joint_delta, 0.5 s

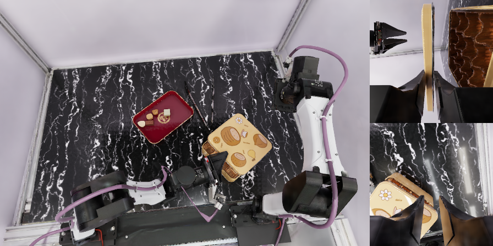R joints -15 88 84 -57 0 0, 335 -394 210, 46 -13 -88, -26 -97 0, 27. L joints -72 117 50 59 3 90, 195 -194 135, 26 -96 -14, -3 13 -99, 13. Camera -19 -45 915, 41 -3 -91, -9 -100 -1

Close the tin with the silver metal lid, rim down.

R500500500500500500501 L497514489508496506487
